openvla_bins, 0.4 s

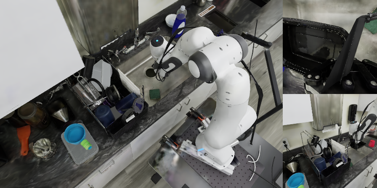R 131 -196 1383, 15 22 96, -73 68 -4, 11. Camera 1367, 0 -45 -89

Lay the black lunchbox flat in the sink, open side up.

131 144 163 131 129 126 0
